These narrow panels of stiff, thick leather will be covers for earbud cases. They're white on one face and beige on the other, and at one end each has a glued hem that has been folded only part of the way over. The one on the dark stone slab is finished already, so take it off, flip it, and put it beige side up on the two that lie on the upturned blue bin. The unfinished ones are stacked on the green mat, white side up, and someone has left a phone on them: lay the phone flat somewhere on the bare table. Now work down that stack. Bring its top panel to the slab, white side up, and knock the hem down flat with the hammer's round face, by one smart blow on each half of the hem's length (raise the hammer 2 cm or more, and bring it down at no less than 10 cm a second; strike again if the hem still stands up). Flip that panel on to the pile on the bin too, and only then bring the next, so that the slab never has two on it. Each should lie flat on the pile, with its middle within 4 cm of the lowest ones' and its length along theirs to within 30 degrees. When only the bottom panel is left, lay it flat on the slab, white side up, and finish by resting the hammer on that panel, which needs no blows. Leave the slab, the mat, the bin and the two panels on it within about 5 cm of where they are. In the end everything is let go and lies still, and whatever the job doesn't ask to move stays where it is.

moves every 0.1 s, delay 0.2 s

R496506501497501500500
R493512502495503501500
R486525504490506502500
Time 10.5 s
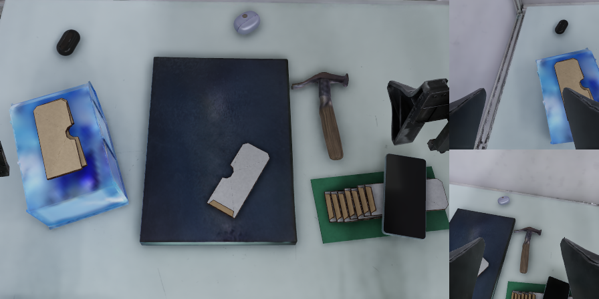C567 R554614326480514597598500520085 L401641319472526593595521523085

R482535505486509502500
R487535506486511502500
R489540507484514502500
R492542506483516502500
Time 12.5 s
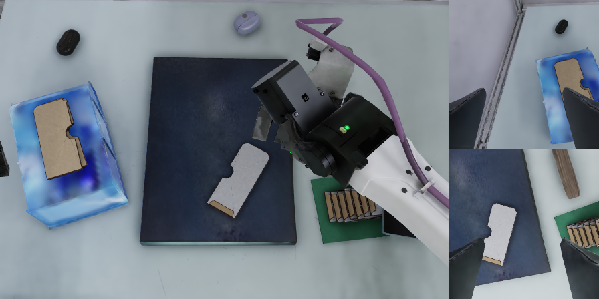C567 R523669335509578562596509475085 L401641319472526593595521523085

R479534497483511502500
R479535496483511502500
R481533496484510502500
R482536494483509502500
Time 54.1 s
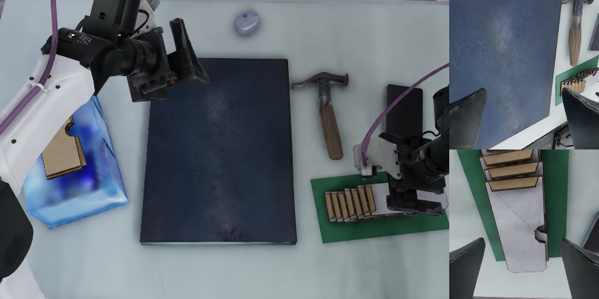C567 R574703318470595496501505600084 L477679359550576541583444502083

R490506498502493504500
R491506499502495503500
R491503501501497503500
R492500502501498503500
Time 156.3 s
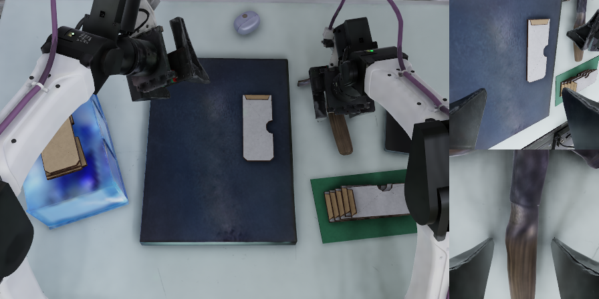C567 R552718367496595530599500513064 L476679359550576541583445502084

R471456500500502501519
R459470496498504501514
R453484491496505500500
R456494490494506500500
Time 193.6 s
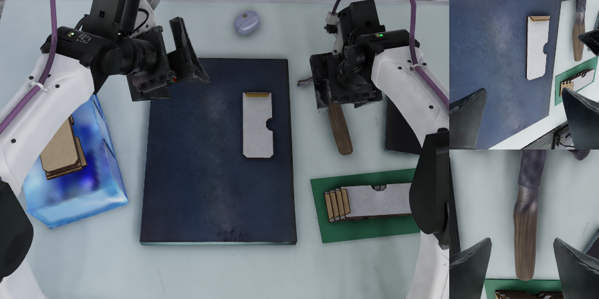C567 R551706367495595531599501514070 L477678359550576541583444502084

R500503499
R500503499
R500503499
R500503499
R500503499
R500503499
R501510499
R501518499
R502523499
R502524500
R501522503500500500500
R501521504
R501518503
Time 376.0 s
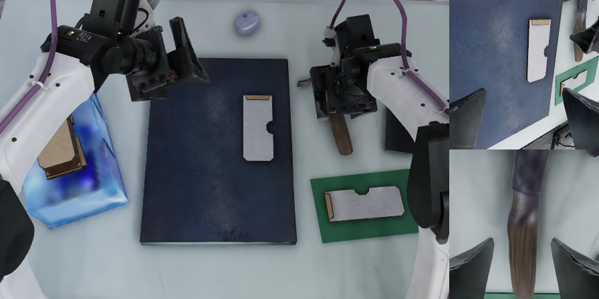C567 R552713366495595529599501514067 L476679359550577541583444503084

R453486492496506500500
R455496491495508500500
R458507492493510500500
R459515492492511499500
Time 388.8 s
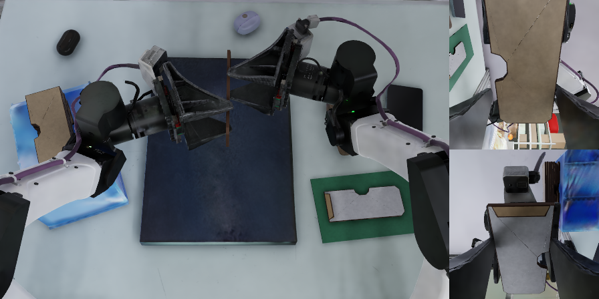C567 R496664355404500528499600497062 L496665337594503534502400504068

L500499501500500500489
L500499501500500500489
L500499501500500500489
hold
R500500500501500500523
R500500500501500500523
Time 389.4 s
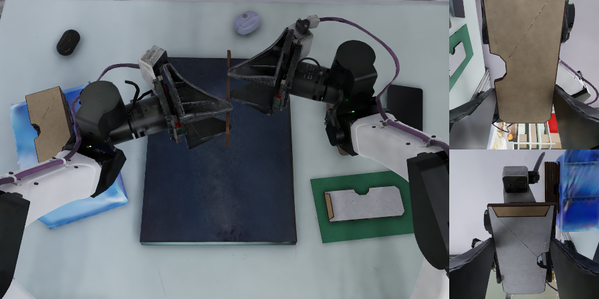C567 R496664355404500528499600497062 L496665337594503534502400504062

R500500500501500500519
L499498501
R503500500 L496497501
R507500500 L493497500
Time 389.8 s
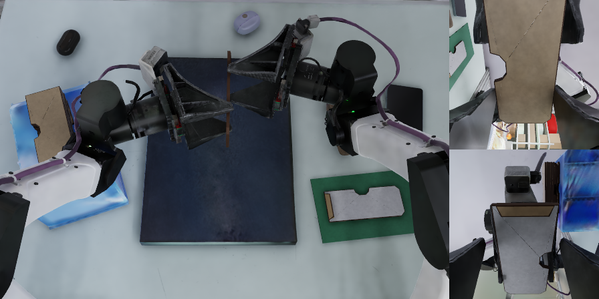C567 R496664355404500528499600497083 L496665337594504534503400505062

R515501500 L485497500
R522501499 L478497499
R529503495502499498500 L470497497501500503490
R531505490504498496500 L467496492501501507490
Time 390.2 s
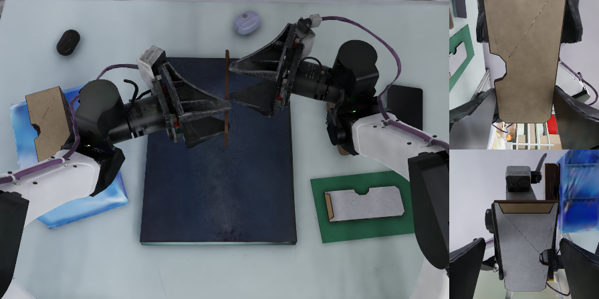C567 R498664356404500529499600497083 L495665338594504535503400505062

R528509481509495491500 L466495486499501514490
R525508475514493487500 L465493483499501519490
R522509471518491483500 L465494483498501524490
R522514469519490480500 L464497485496501526490
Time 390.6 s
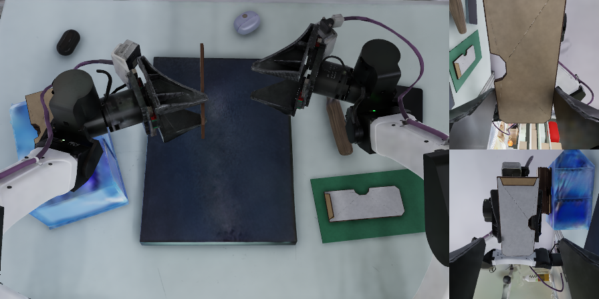C567 R507666357405502531503600501083 L485664340591511539509401507062

R522521468519489479500 L463505483494501528490
R522524469518488478500 L462513481491500529490
R522523470518487478500 L461516480490499530490
R522519470518486478500 L460514479491498530490
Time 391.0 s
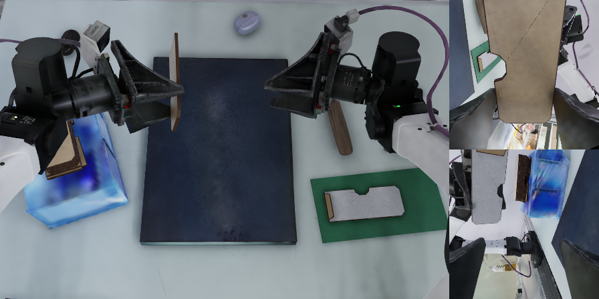C567 R513668351405514527520596520083 L474659341586531541531405507062

R522518468518485478500 L458512479492498530490
R523518468517485478500 L458512479492498530490
R523519468516485478500 L457513480492498530490
R524519468515485478500 L458515481491498529490
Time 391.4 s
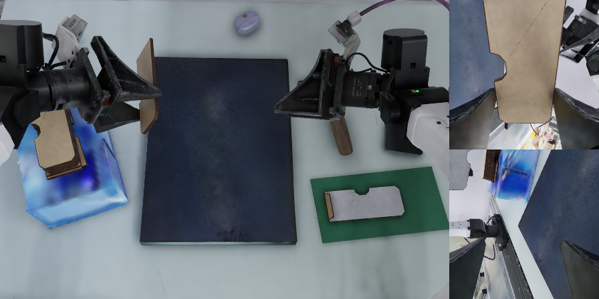C567 R519673347407530522537585539083 L463660340572555542554417515062

R524518468515484479500 L457518483491498529490
R524516469515483479500 L456521484490498529490
R523515470515482479500 L456521485490497530490
R523514471514481479500 L456520486490497530490
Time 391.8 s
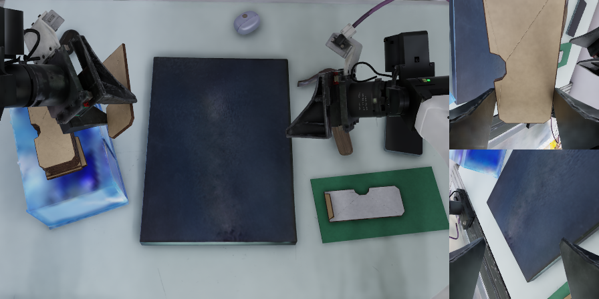C567 R525679341413547516547569555083 L451661338553573543573435520062

R523514471514481480500 L455519486491497529490
R522514472513480480500 L455519487491497529490
R522514472513479481500 L454519487492497529490
R521515471511478481500 L454518488492496530490
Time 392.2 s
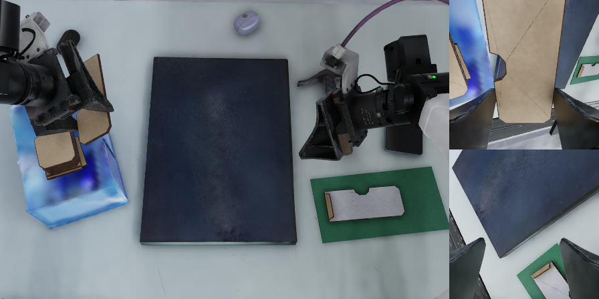C567 R531685336422562512550550571083 L440665336529587539587458527062

R520517469510477481500 L455518489493496528490
R519519467508476482500 L457518490493497527490
R520521466507476482500 L465522492494498522490
R521522466506475482500 L473528491494499518490
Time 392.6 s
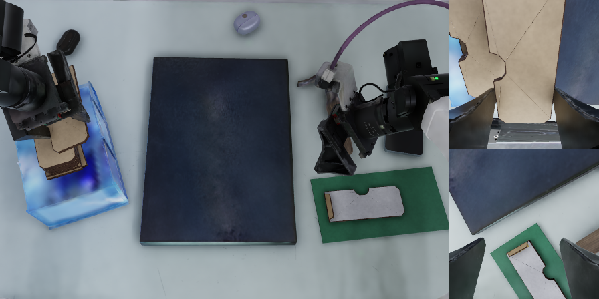C567 R537689332434574509544529585083 L428669335505593536593483533062

R521522466506475483500 L482530491494499512490
R520522466506474483500 L488527493496500508490
R520522467505473484500 L492517497498500505490
R520521468504472484500 L495511498499501503490
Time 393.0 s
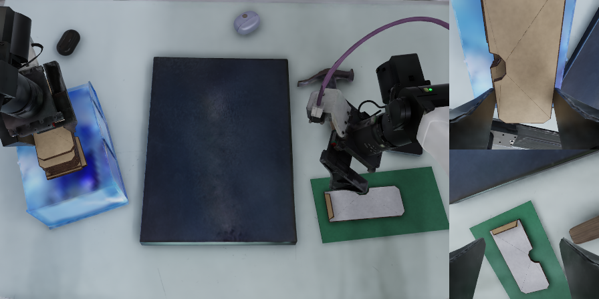C567 R543695327447584504529514595083 L421675333490594532594498535062

R520523470503473486500 L496507497
R519523471502475487500 L496507496
R513518475501480491500 L496507495498501502490
R508516480501485494500 L497507494498501502490
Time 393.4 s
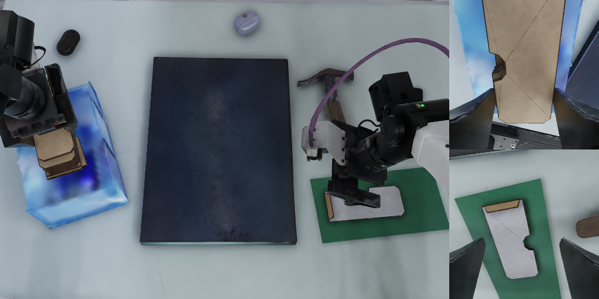C567 R549702322460592500509504600083 L421676334489594532594499535062

R504514484500489496500 L497506494
R503515484499491498500 L498503496
R501514484498493498500 L499500498
R500513484497494499500 L499498500
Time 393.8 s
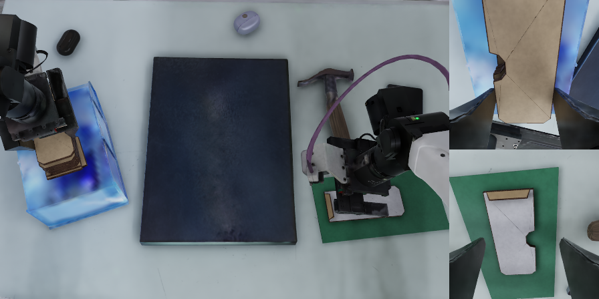C567 R552707319467594499497500600083 L420678333488595530594501534062

R500512484496495499500
R499513484496496500500 L500498499
R499514483495496500500 L501498499
R499514482494497500500 L501498499
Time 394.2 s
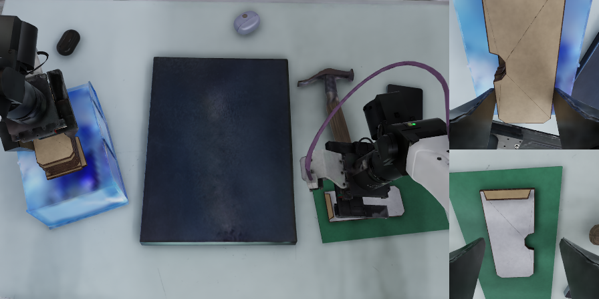C567 R553709319468595500493498600083 L420679332487595530594502534062

R499511482494497500500 L500498500
R498509482493497500500
R498509480492497500500
R498509480492497500500
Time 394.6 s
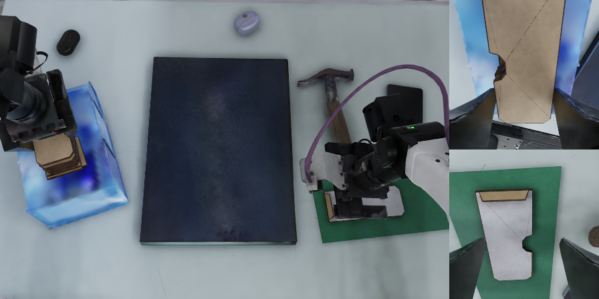C567 R553711320469595502493496600083 L420678332487594531594502534062

R499509480492497500500
R499508482493498501500
R499505486494498501500
R499502490496499501500
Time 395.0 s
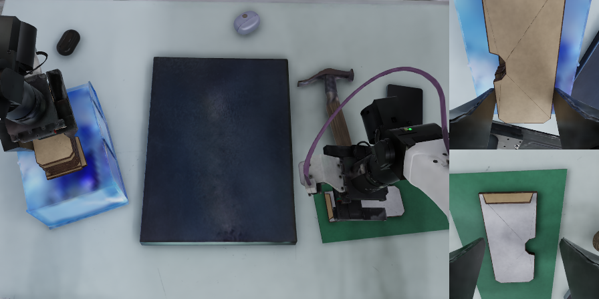C567 R552712318469595499492498600083 L420678332487594531594502534062

R498500495
R498499497
R498499499
R498499500
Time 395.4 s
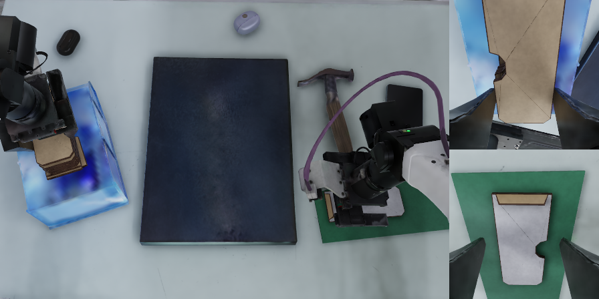C567 R553713316469595495490502600083 L420678332487594531594502534062

hold
hold
hold
hold
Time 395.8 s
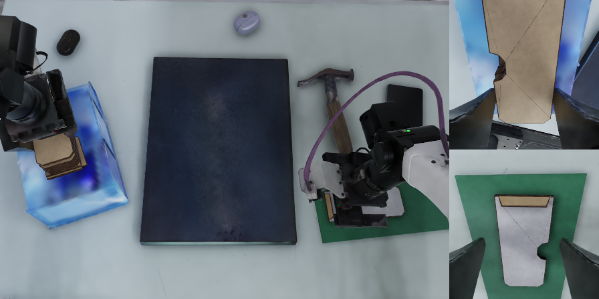C567 R552713315468595494490503599083 L420678332487594531594502534062

R500505501 L500500500500500500524
R500510501 L500500500500500500524
R500513501 L500500500500500500520
R500515502
R499510505 L500495500
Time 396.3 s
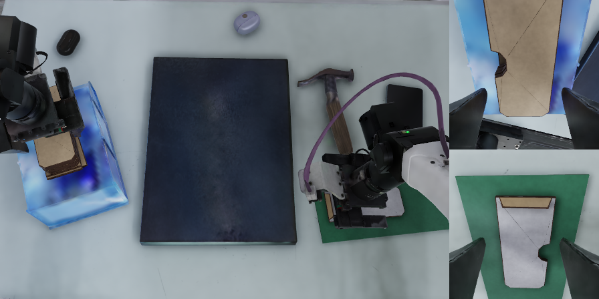C567 R552714314468595494490503599083 L420678332487594531594502534084

R499506506 L500490500
R499502506 L498479498501500501500
R500502504 L496468496502501501500
R500502503 L489462489506503502500
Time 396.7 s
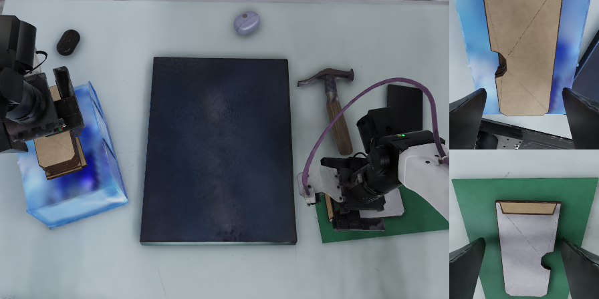C567 R552717314468595493490504599083 L420677333487594532594501534084

R500502503 L482460482509504504500
R500501503 L484469481508504504500
R500501502 L481470481510505505500
L481476482509507505500
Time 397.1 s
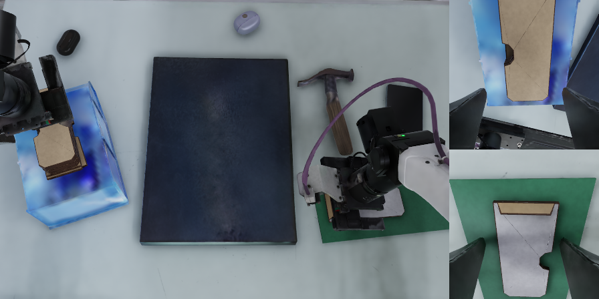C567 R552717315468595494490503599083 L417667332487591540594499533084

L481482485507507505500
L483485487507507504500
L489488491507507503500
L492492494506507503500
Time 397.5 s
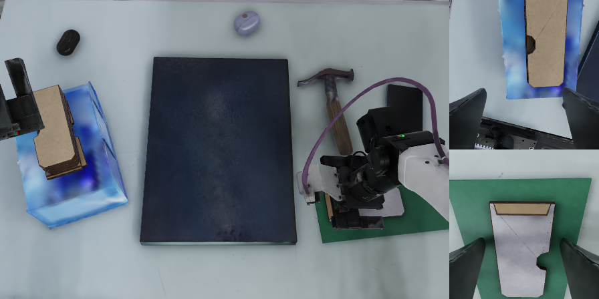C567 R552717315468595495490502599083 L411657326483584552595500531084

L494493497505507502500
L496494499504506501500
L497497501503505500500
L498498502503505500500
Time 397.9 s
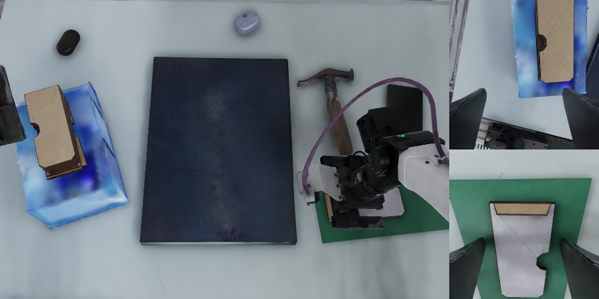C567 R552717315468595495490502599083 L407652323482579558596502527084

L499497502503505500500
L499497501503505500500
L498496501504505500500
L500499503503504499500
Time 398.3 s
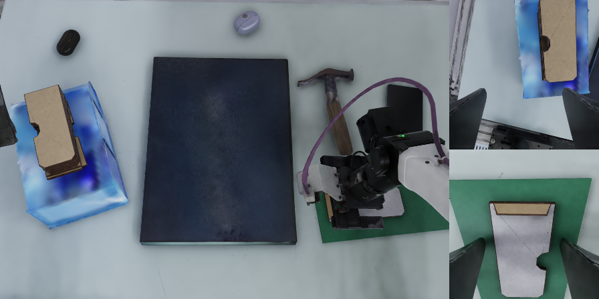C567 R552717315468595495490502599083 L405650322482577561597502526084

L501501504502504499500
L503503505500504499500
L503505506499503499500
L503505506499503499500
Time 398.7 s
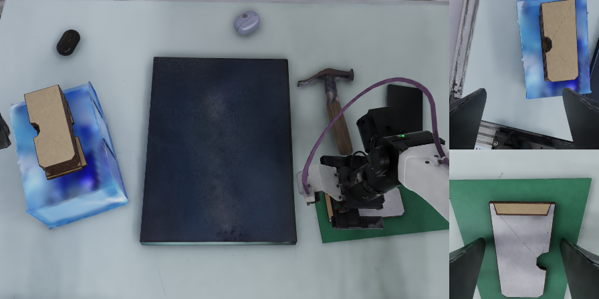C567 R552717315468595495490502599083 L404648321482575564597502525084

L503505506499503498500
L503505505
L502505505
L500504504
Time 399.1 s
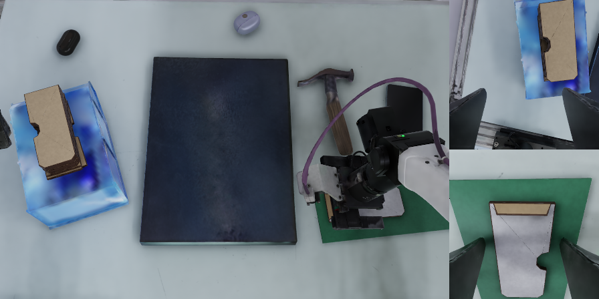C567 R552717315468595495490502599083 L404648321484575565597502523084

L500503502
hold
hold
hold
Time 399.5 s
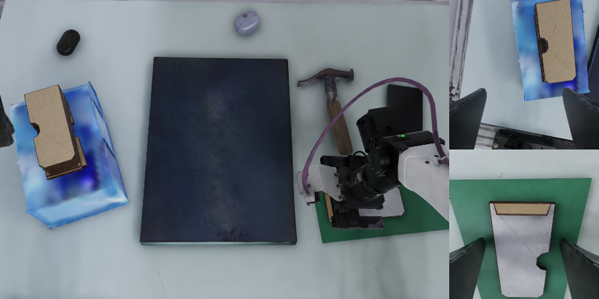C567 R552717315468595495490502599083 L405650323486576564598501521084

hold
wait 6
R500500499500500500466
R500500499500500500466
R501500498500500500476
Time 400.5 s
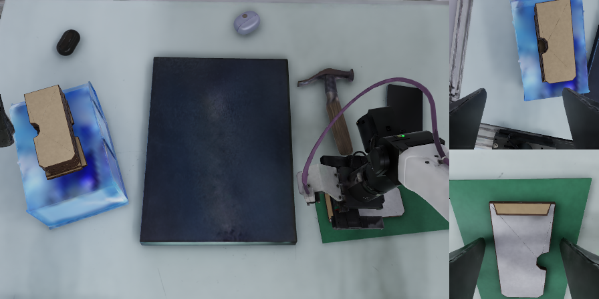C567 R552717316468595495490502599079 L405650323486576564598500521084

R501500498500500500489
R501500498500500500489
R501500498500500500489
R501495498
R501489498
R500475498
R500462498
R496453506501504500490
